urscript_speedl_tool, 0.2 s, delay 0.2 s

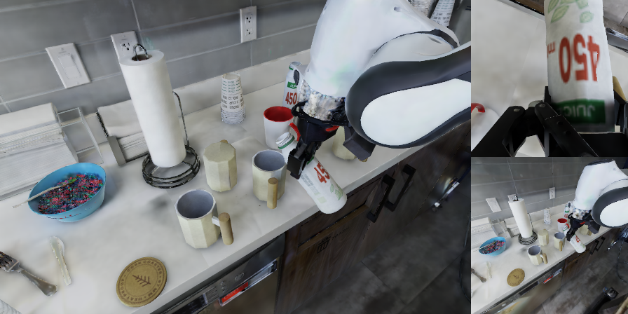R 126 393 425, -7 98 18, -60 10 -80, 57. Camera 521, -3 65 76, 100 5 0

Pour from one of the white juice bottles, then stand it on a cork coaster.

speedl(in_tool([-0.005, 0.137, -0.026, -0.03, -0.04, 0.30]), a=5)
rq_move(204)
